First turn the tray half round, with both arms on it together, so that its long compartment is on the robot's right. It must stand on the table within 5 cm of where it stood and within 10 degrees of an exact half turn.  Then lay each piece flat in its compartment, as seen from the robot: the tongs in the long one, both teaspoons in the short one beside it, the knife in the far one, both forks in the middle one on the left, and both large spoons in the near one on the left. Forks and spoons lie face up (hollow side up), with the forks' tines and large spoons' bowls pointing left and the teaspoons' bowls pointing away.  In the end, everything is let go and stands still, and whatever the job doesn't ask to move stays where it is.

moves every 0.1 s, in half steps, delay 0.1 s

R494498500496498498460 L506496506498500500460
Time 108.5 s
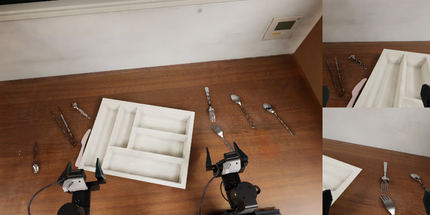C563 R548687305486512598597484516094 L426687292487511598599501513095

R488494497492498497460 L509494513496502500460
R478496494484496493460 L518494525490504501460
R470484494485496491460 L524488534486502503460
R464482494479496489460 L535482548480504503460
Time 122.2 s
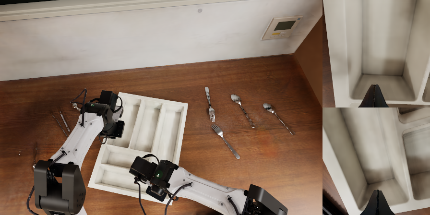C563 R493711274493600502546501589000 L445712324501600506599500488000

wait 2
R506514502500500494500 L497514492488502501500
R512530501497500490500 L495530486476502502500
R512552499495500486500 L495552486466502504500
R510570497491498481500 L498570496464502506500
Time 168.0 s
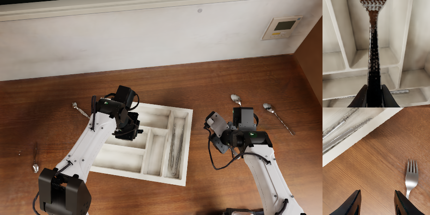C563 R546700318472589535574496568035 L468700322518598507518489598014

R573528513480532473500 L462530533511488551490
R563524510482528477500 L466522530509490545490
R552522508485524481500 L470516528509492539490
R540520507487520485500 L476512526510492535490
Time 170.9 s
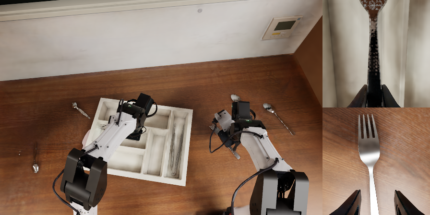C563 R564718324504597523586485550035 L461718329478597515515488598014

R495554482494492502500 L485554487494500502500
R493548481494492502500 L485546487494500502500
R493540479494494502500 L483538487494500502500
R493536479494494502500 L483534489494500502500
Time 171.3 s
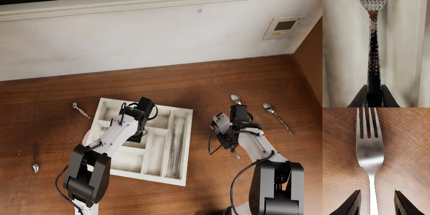C563 R564724324504597523585485551035 L461724329478597514515489598014

R493534481496494502500 L482532493
R493532481496494502500 L482532493494500502500
R493532481494494502500 L483528491494502502500
R493532485494496502500 L483522491
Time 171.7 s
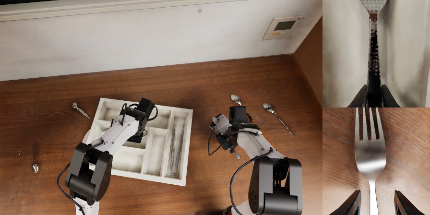C563 R564727324504597523585485551035 L461726329478597514514489598014

R493528485494496502500 L485518489
R493520485496496502495 L483518489
R493516483496496502495 L483516487
R495516484496496502494 L483516487
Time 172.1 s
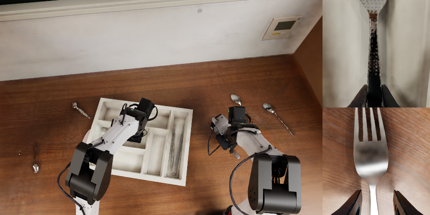C563 R564729324503598522585485551032 L461727329478597514515489598014

R495516486496496502494 L487512489
R493516483496496502494 L494506496
R495516484496496502494
R495516484496496502494
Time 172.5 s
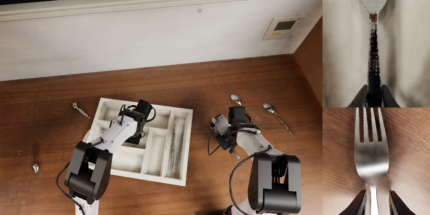C563 R564729324503597522584486552023 L459729328477597512515491598014

R497514486496496500494
R499514486496498500494
R501514486494500500494
R501514488496500500494
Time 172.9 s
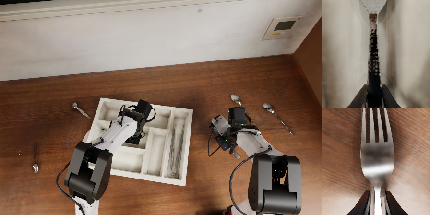C563 R563729324501597523584487553015 L459729328477597512516492598014

R503512488494500498495
R503512486494500498495
R503512486494500498495
R505512486494500498495
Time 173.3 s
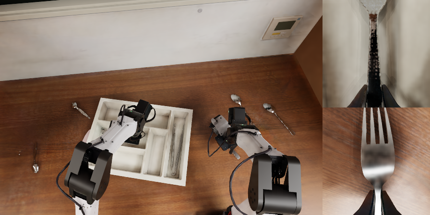C563 R563729324500597523584487553008 L459729328477597512516492598014

R505512486494500498495
R503512486494500498495
R503512488494502498507 L502498500500498500514
R503512486494502498500 L502498500500498500511
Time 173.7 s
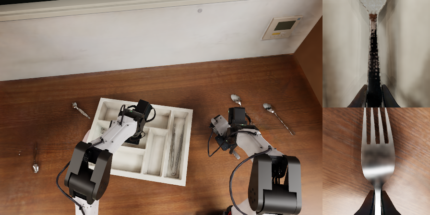C563 R563729324500597523584487553007 L459729328477597512516492598017

R505512486494502498500 L502498500500498500505
R503512488494502498500
R503512486494502498500
R505512486494502498500
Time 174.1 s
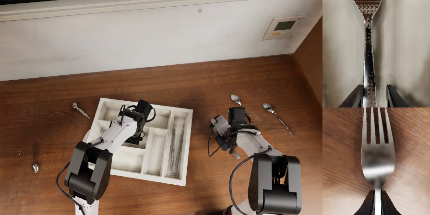C563 R563729324500597523583487554008 L459729328478597512516492598025

R503512486494502498500
R503512486494502498500
R503512486494502498500 L502498504
R503512486494502498500
R503512486494502498500 L502498504
R503512486494502498500 L502498504
R503512486494502498500
R503512486494502498500
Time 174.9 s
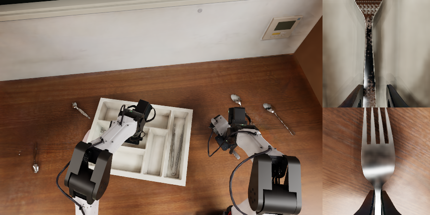C563 R563729324500597523583487554008 L459729328478597512515491599025

R503512486494502498500
R503512486494502498500
R503512486494502498500
R503512486494502498500
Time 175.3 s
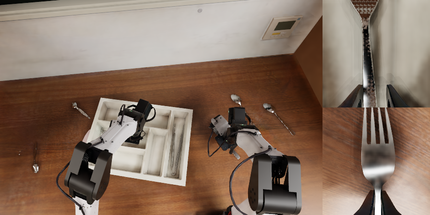C563 R563729324500597523583487554008 L459729328478597512515491598025

R503512486494502498500
R503512486494502498500
R504494494494502498490 L504486506
R504476502 L507468515
R504450504494504504493 L509436513
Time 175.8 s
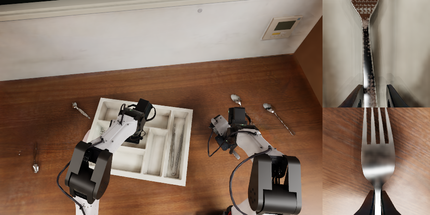C563 R563729324500598522583488554007 L459728329477597511515492599025

R503426512495506510493 L512410505
R498406526499510518493 L516412495511508487500
R491390539504514526493 L526416494522518471500
R471390540504516534493 L533420480527526464500
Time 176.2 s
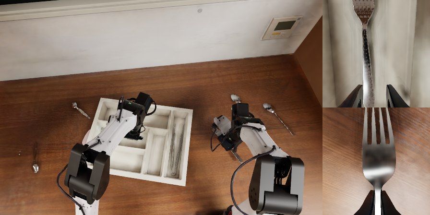C563 R564723319497600508585499552007 L460718330479597511515492599025

R457396535501518538493 L534428466523532459500
R442410530499520542493 L535442460519534461500
R436422526497522544493 L535454456517536461500
R430432521493524546493 L533458458519536461500
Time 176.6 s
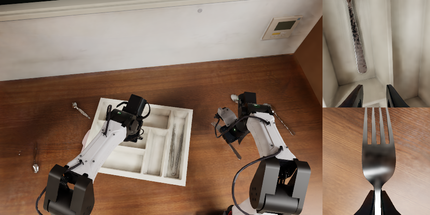C563 R559711320480598502588516545007 L466708327501596527524473593025

R427434519493522546494 L531458458519536459500
R424436521493522546493 L533456460519536459526
R423436519491522545493 L533458458521538459526
R421436517491522547494 L537458458521538459513
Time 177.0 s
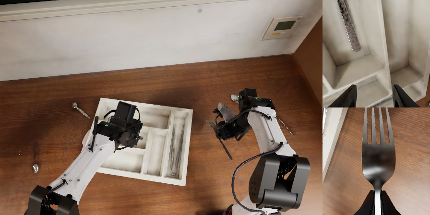C563 R550706319461592496587538532007 L470702324523590536529458586044

R417436514489522547494 L537460454521538459500
R415436514489520547494 L537458456523538457500
R415436514489520547493 L537460454523538457500
R417436512489520549494 L537458452523540457500
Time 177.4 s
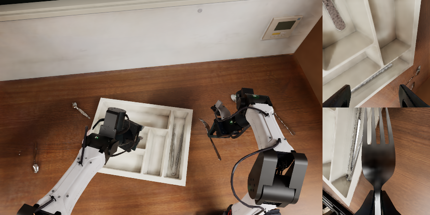C563 R540702318443582492580557518007 L474697321546578542531442575051

R417434510487520549494 L539458451523540457500
R415434506485520549494 L539458451523540457500
R414436502482520551493 L540458449523540457500
R414440498480520551493 L540458447523540457500
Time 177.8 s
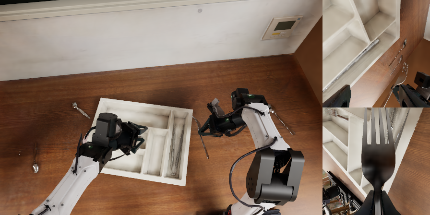C563 R530696319427568493568573506007 L479692318567561542527427563051

R416440496478520551493 L540456445523540457500
R414434494478520551494 L538454440523540457500
R414428492478520553494 L538456438523538457500
R413418488476518551494 L538456436519538459500
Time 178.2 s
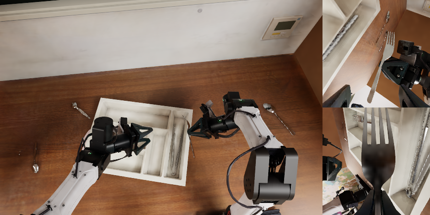C563 R518695319414551494551586493007 L485686315584540537520414547051

R415410484476516551494 L539460434515538459500
R423410481475514546494 L543464435513538461500
R434418471467510540494 L545480435505538462500
R442426470462508533494 L544502441494534472500
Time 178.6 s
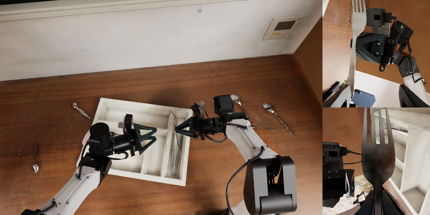C563 R506690320405532502532594489007 L491676312595513530505403524051

R448436468462504529494 L538514448485530479500
R464446469464502522494 L523516459485522489500
R480458473469498514494 L512516465484514495500
R489460479481496509494 L504512468490510499500
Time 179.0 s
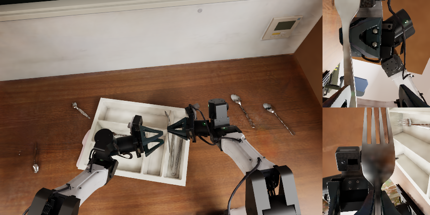C563 R500686319402521504520595477007 L496675308598502519497403525051

R491458483495494508494 L504510470496510500500
R491458485501494508494 L516508475498508500500
R491458485504494506494 L528510476498508500500
R491464487504494506494 L531508482
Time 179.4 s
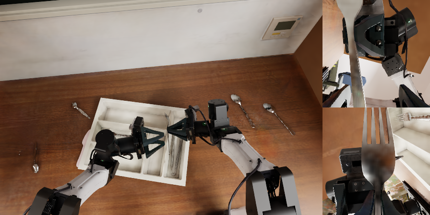C563 R499684317402520504518594470007 L498676307599502517497404527051

R494476494504496504494 L521506491
R498488500 L516500499
R498492502 L516496503
R500494504 L520496503
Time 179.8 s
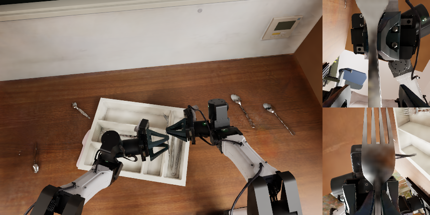C563 R499681316402518501517594470007 L501677305599502514498404529051

R500494504 L520492505
R500494504 L518488507506498498500
R500494504 L515484509506498498500
R500496504 L511484509506498498500
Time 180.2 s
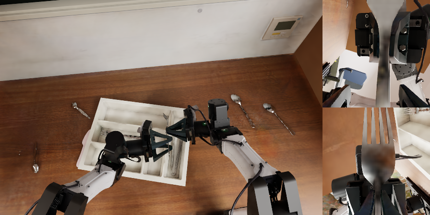C563 R498681316402518501517594470007 L504679304599503514499405531051

R500496504 L508484507506498498500
R500496504 L506486504506498498460
R500498504 L504486504506498498460
L504486504506500498470
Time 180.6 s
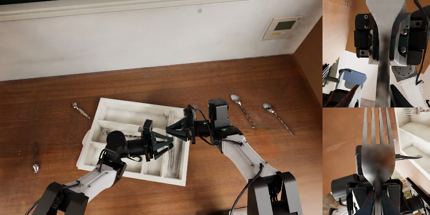C563 R498681316402518502517594472007 L505678305599503515498404529022

L504494498502500500487
L504494498502500500488
L502494498502500498489
L502494498504500498489
L502496498
L502496498
L502496498
L502498498
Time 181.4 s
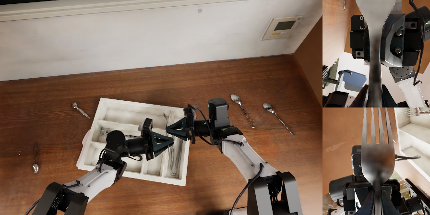C563 R498681316402518502517595473007 L505677306599502515498404528012

L502498498
L502500496
L502500496
L502502496
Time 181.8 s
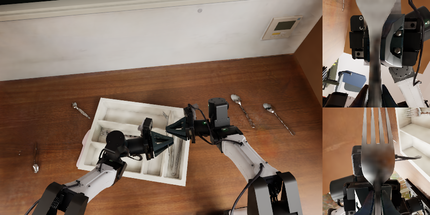C563 R498680317402518502516595473007 L505677306599501516497404528012

L502502496
L502502496
R500504498 L502502496
R500504498
R500504498
R498504498498500500520
R498504498498500500520
R500504498500500498514 L498504500
R502506500 L487504509
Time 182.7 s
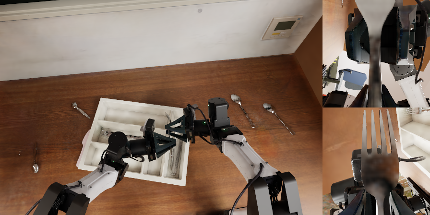C563 R498680316401517501516594471026 L507676304599501514497404527012

R502506502 L487504509
R502504504 L489504507
R524500502 L480504505
R546494503 L470504500
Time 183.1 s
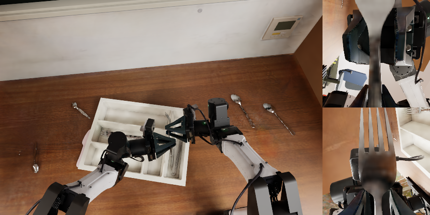C563 R498681315402518500517594470026 L506676305599501514497404527012

R565490517517506493500 L456514501491498507490
R576488533535508488500 L446516502489494513490
R577502543545508481500 L444510504489490519490
R579516552548510475500 L450498505494488524490
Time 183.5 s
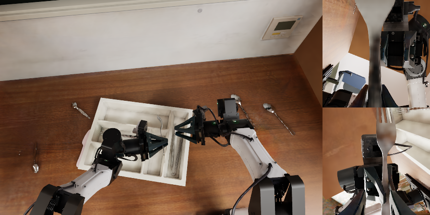C563 R508679315403523503520592465026 L499683307598510518502408539012

R580528556546510467500 L457492509498486526490
R581534554541510461500 L462480523506484528490
R583536552537508456500 L463474536508482529490
R585540552531508454500 L463476540508482531490
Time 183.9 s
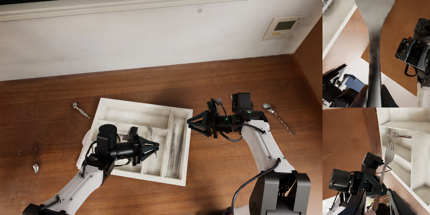C563 R520681323407534515532593483026 L491689305593530520514418556012

R585542552528506450509 L463482538504480532490
R587544550524506447508 L463484538502480534490
R587546550522504447500 L461484537500478534490
R591548548518502445500 L461486539498478534490
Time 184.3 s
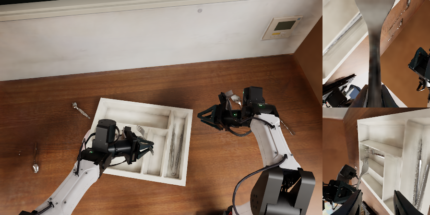C563 R532684331418551524552585496034 L486692307585548522524428565012

R591550546514500443500 L459490539496478536490
R593548546512498443500 L459496539492478536490
R593548546510496443500 L459504539489476537490
R595548545508494440500 L459512535485476537490
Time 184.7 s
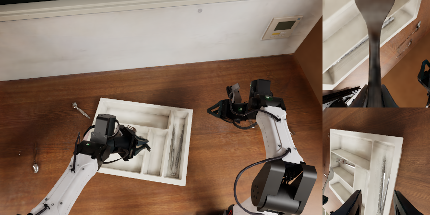C563 R543688338433568530572569504034 L480693310572565524530439573012

R597550543504490440500 L460514533483476537490
R599548543500490442500 L460512533483474537490
R601548543498488442500 L460514533481474537490
R599550541496486444500 L462514531481474537490
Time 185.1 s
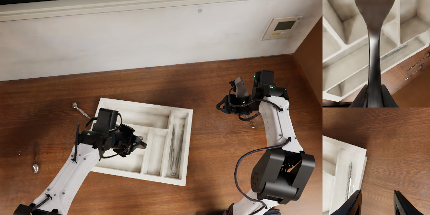C563 R555693346452583529587547511034 L473698313556580521533455583012

R600548539492484445500 L464516530481474539490
R602548537490482445500 L464516528481474539490
R602550539488482447500 L462516527481472539490
R602550537487482449500 L460518529481472539490
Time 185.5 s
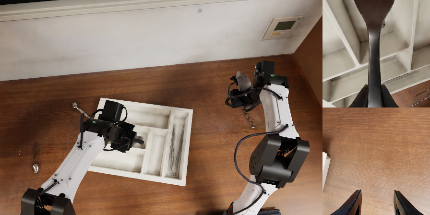C563 R567698354471593524595525519034 L468702315538592514531473591012

R579540521489488463500 L470510524488478527490
R573538515488490469500 L472510522490480527490
R571534515488490471500 L475508518490482525490
R569534521488490473500 L477508520490482525490
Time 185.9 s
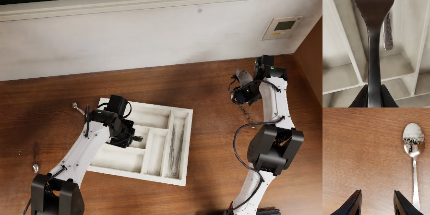C563 R576702359486597519596509527034 L463706317524597507526487596012

R555534510487494479500 L483504515495486520490
R550534505489496481500 L485504513495488518490
R546532503489498483500 L487502511495488518490
R544532503489498485500 L489504513495488516490
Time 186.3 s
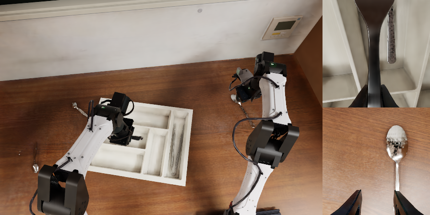C563 R581704362493599515595502532034 L461708319515599502523494597012

R542534501489498487500 L489504511497488516490
R540534499489500487500 L491502509497490514490
R538530501491500487500 L491502509497490514490
R538530501491500489500 L491502509497490514490
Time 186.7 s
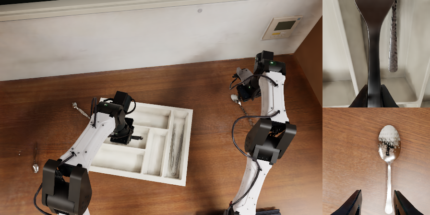C563 R584706364497599513594498535034 L459710319510599499520499598012

R536530498491500489500 L491502509497492514490
R532528496491502491500 L495496508499492510490
R529524492490504493500 L497494508501494508490
R527522492492504493500 L500492506502494506490
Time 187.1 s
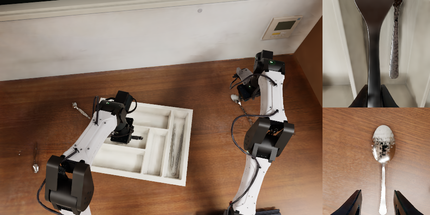C563 R586707365500599512593496537034 L458712320507600497518502598012

R525520492494504496500 L500490506502496506490
R525522490492504495500 L500490506502496506490
R523522488492504495500 L500490506502496506490
R519520493494504496500 L500494506502496506490
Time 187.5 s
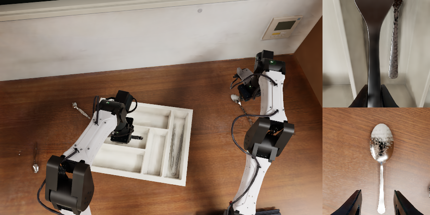C563 R587708364501599511593495536034 L458711320506600497517502599012

R510516495494502498500
R502510494
R502504500
R500496502
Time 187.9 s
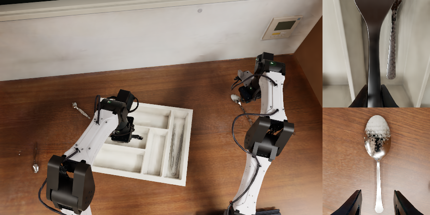C563 R589711363502600508593495536034 L458711320504600498515502599012

R500494502
R500496502
R500496502
R500496502
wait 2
